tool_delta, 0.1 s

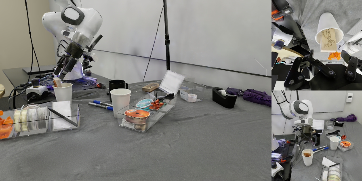R -353 203 887, -51 80 -32, 55 2 -84, 84. Camera 353, 0 29 96, 100 0 0

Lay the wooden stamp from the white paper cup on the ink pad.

R505508523499501501460
